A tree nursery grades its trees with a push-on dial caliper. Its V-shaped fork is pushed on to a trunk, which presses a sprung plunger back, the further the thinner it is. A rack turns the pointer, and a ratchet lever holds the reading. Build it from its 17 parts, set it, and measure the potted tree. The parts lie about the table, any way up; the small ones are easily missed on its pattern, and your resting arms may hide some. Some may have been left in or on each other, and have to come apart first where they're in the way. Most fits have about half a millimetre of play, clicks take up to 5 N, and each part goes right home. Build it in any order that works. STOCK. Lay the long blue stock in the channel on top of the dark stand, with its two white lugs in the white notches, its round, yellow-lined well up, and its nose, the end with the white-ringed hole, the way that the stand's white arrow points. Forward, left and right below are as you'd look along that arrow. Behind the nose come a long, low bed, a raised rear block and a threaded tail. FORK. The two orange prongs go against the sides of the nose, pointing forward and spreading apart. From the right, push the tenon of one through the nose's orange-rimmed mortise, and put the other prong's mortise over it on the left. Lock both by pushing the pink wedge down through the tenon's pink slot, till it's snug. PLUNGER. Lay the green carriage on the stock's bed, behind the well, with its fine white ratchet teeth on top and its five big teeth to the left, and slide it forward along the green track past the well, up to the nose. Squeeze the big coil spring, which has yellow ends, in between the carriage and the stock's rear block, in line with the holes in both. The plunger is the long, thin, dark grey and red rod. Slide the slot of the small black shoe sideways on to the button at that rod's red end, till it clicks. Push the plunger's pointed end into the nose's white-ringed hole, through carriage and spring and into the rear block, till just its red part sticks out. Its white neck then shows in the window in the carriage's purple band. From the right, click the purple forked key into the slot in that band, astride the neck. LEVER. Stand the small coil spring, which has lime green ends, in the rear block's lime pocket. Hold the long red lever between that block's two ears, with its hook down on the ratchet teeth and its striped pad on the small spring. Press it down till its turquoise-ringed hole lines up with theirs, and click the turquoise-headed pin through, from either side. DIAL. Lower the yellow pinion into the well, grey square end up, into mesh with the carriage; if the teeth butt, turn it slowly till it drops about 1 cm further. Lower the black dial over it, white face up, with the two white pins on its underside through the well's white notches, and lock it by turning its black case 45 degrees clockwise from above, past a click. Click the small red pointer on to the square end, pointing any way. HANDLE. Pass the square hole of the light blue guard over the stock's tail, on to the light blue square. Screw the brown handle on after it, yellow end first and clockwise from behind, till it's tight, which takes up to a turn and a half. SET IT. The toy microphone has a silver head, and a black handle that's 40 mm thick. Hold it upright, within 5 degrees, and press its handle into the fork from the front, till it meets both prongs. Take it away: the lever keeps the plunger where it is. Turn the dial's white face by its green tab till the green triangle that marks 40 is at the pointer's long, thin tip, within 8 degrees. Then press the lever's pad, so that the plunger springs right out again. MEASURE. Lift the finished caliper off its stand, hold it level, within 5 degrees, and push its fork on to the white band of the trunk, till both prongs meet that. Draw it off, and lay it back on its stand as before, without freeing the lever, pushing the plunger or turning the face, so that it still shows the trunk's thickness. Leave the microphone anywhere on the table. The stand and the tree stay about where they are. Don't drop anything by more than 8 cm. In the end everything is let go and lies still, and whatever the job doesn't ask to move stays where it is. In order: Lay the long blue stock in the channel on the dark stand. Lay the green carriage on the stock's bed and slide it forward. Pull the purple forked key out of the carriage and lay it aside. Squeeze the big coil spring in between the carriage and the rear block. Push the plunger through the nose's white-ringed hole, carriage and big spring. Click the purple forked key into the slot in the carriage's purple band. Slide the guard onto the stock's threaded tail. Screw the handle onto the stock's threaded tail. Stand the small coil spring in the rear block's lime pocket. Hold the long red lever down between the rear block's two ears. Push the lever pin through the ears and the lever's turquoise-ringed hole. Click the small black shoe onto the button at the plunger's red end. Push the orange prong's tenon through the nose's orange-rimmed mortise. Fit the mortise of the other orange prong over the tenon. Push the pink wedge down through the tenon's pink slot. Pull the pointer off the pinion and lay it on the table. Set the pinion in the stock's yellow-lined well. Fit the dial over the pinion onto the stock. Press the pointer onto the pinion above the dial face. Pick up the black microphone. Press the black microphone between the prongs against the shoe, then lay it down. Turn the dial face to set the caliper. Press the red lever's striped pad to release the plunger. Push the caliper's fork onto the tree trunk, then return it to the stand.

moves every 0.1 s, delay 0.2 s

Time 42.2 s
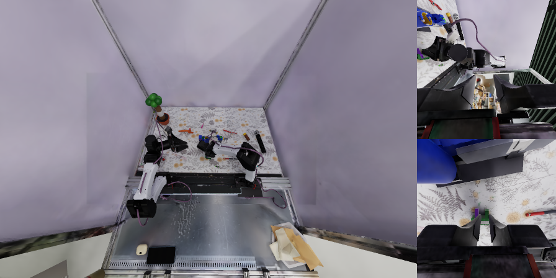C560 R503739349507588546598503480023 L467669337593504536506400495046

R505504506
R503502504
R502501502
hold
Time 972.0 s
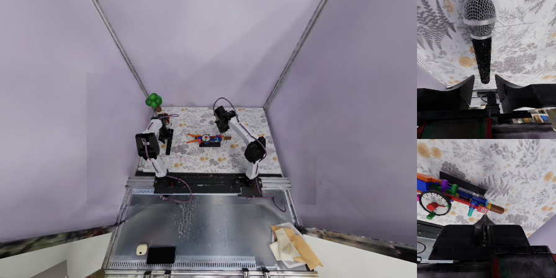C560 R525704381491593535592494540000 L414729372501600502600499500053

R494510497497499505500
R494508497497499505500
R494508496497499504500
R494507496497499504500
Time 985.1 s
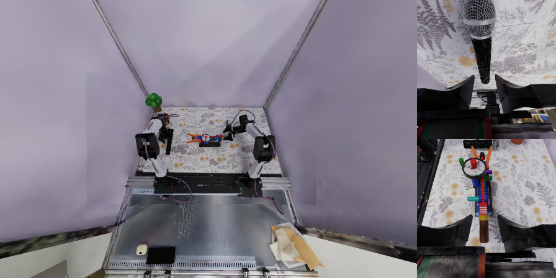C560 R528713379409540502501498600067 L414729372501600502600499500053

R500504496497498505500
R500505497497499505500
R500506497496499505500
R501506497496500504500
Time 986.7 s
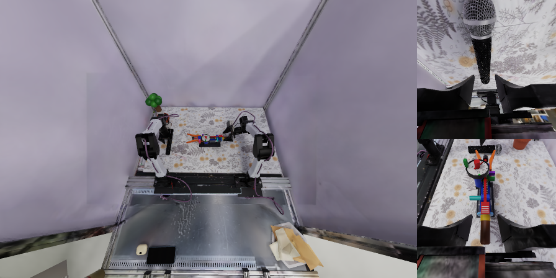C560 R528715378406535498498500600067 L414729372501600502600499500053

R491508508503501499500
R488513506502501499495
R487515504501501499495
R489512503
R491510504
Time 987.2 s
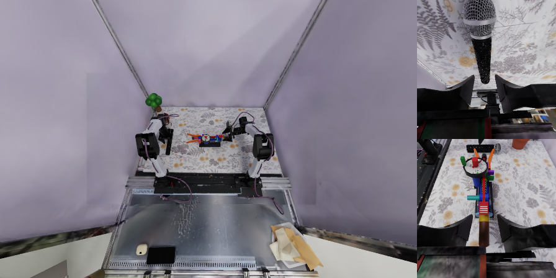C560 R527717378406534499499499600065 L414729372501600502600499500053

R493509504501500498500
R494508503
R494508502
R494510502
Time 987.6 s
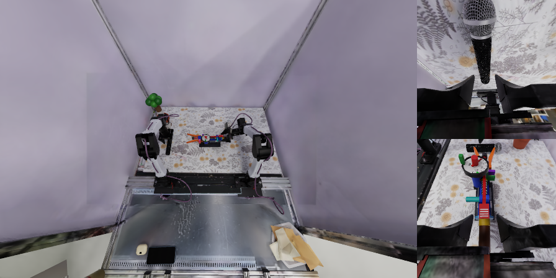C560 R525719378406534499498499600063 L414729372501600502600499500053

R494512501
R494513500499500497500
R495511501
R497509502
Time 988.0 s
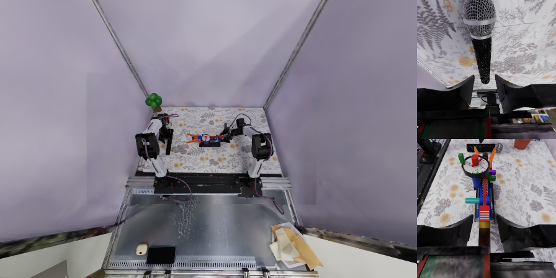C560 R523721378406534498498499600063 L414729372501600502600499500053

R498507502
R499506502500501497500
R499507501499501497500
R499506502499501497500
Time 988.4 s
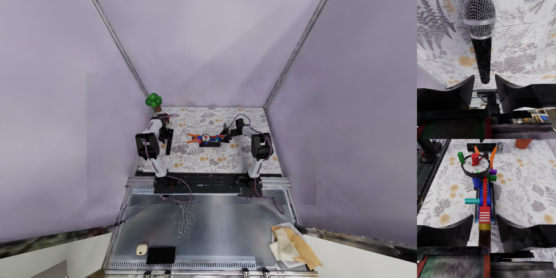C560 R522722378406533498497499600063 L414729372501600502600499500053

R499505502
R500504501
R500502501
hold
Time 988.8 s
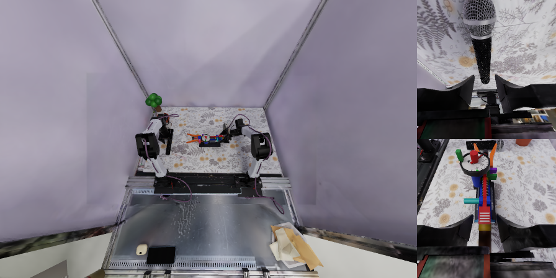C560 R522723378406535498498500600063 L414729372501600502600499500053

hold
hold
hold
R500499500501500501460
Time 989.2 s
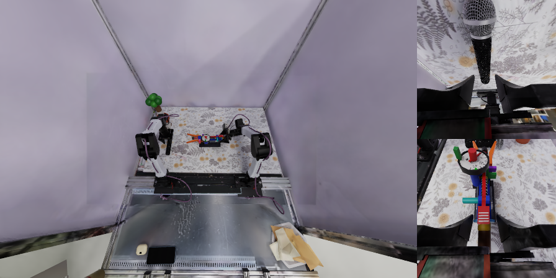C560 R522723378407536498498500600063 L414729372501600502600499500053

R500500500501500501460
R500500500500500500460
R500499501501500500460
R500499501501500500460
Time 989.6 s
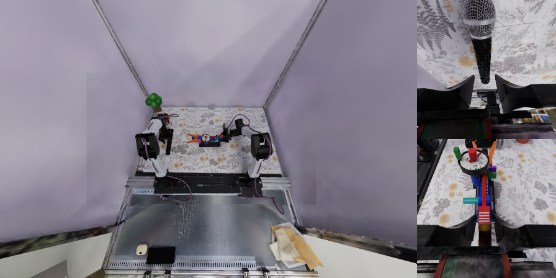C560 R522723378407536498499501600046 L414729372501600502600499500053

R500499501501500500460
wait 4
R501497500
R501495499499500500490
R501491499
R502488499
R502485498
R502482498498500500490
R502476497
R502470497497500500490
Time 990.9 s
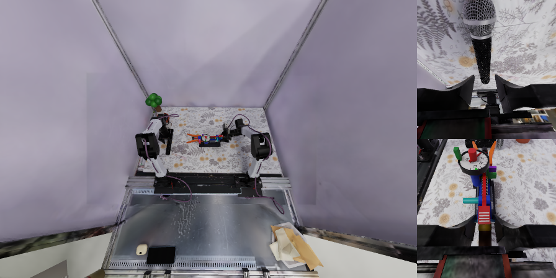C560 R522723378407536498499501600046 L414729372501600502600499500053

R501459500499500501490
R500450502502500502490
R500454501502500503490
R499457500503500505490
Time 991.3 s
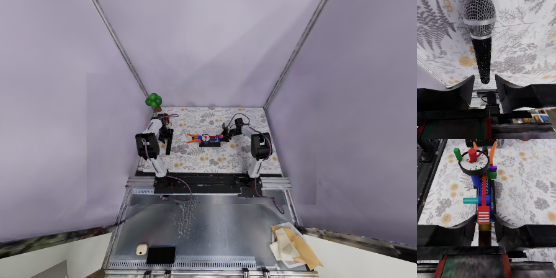C560 R522722378408539497498504600046 L414729372501600502600499500053

R499460500503500506490
R499461500503500506490
R499461500503500506490
R499461500503500506490
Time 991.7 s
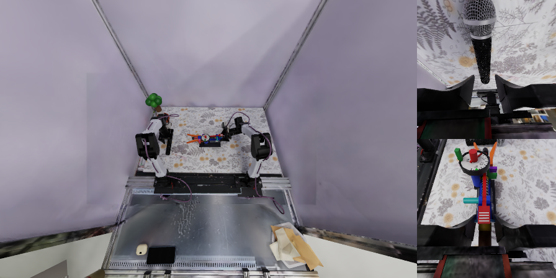C560 R522721378409541497498504600046 L414729372501600502600499500053

R499463500503500507490
R498466501504499508490
R496474502503499508490
R493486502502497508490
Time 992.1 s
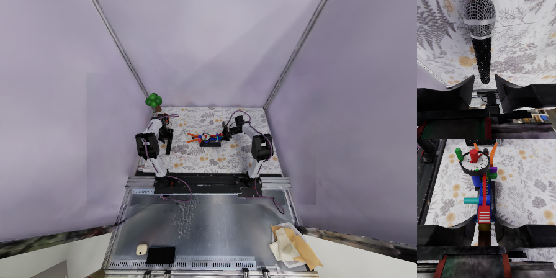C560 R523716377410543498500504600046 L414729372501600502600499500053

R491495499500497507490
R491498497499496507490
R492498498499497507490
R493499499500497506490
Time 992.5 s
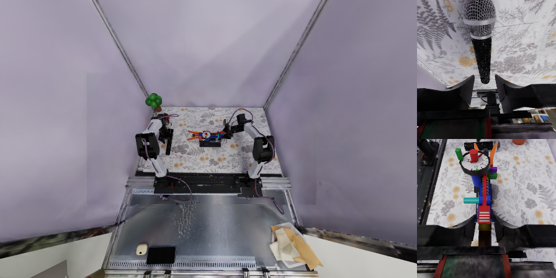C560 R524711378409542501501501600046 L414729372501600502600499500053

R495501500500498504490
R497504501
R498505501
R499504500
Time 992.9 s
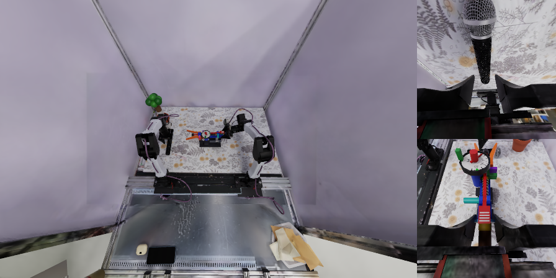C560 R523710378407537499499501600046 L414729372501600502600499500053

hold
hold
R499500498
R500500497
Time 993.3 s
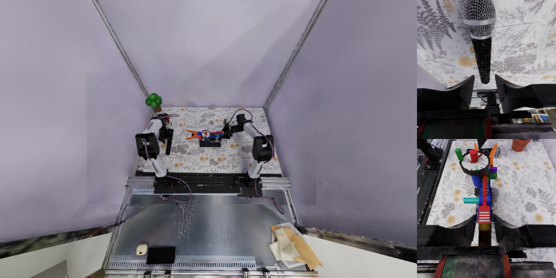C560 R523711379407537499499501600046 L414729372501600502600499500053

R500500497
R500501498
R500501498
R500500498
R500500498
R500500498
R510495489497500501490
R521490481496500501490
R531482480496502501490
R539473483497505501490
R536461493501510501490
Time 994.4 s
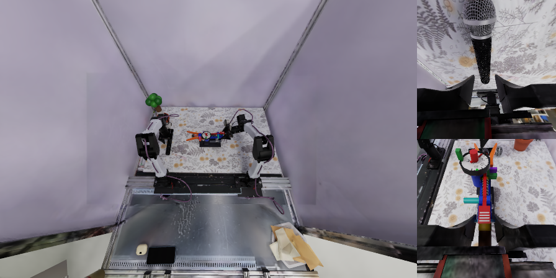C560 R525711377407537497498503600046 L414729372501600502600499500053

R530451501504513501490
R508448508507516501490
R490453510505519501490
R473468508503519502490
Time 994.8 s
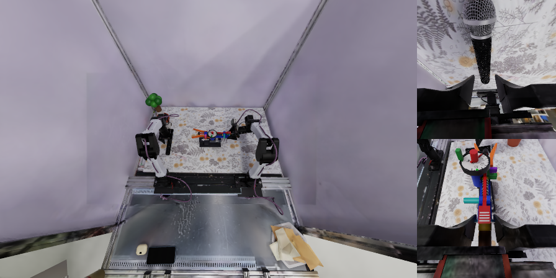C560 R536705376407537507508503600046 L414729372501600502600499500053

R462481508500519501490
R458490514500520499490
R460492524502523497490
R478489532507522497490
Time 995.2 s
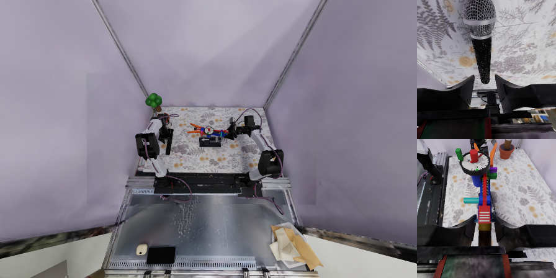C560 R526697371406532514517505599046 L414729372501600502600499500053

R479484537510524497490
R476480539513525498490
R467478540514527498490
R460477539515526499490
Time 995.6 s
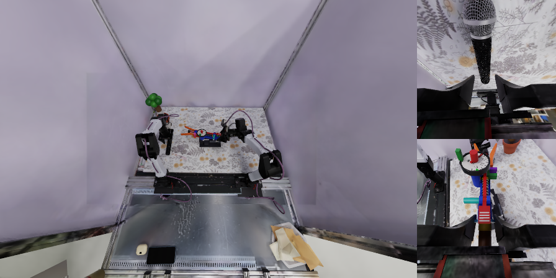C560 R515701368408536516523513597046 L414729372501600502600499500053

R474475540515524501490
R475475547516527502490
R472475552517529502490
R479474554518528502490
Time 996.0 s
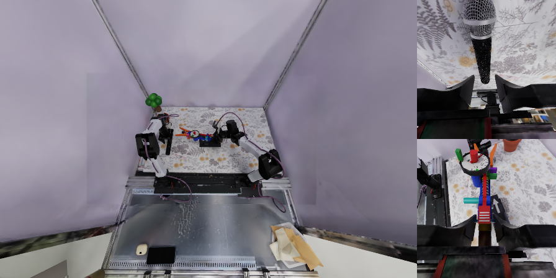C560 R502702365411540519527514595046 L414729372501600502600499500053

R471470553519527504490
R466462554520528506490
R472454558523527508490
R480446558524524510490
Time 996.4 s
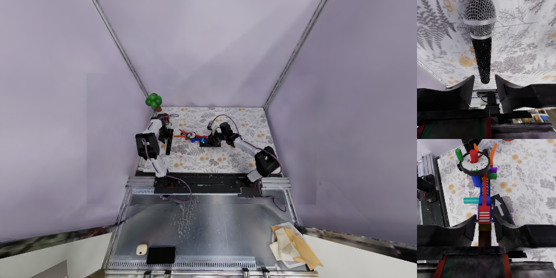C560 R495709365416548524535515592046 L414729372501600502600499500053

R490440558525522512490
R494436559525522512490
R494436559526521512490
R494437557525520512490
